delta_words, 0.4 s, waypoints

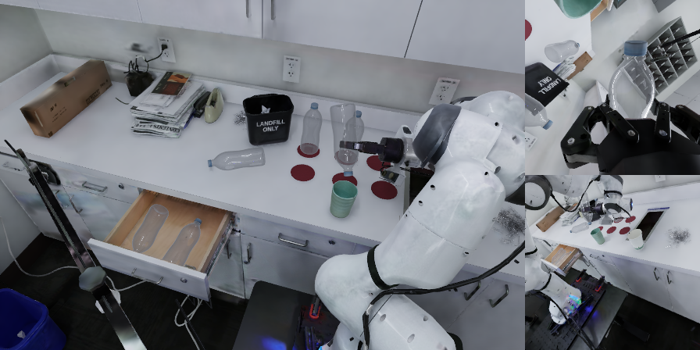R 244 645 785, -99 -7 9, -2 -61 -79, 69. Camera 893, 0 70 71, 100 0 0

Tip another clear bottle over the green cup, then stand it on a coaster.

R right 4 up 7 near 12 tipaway 8 cw 2 tipleft 3 close 39
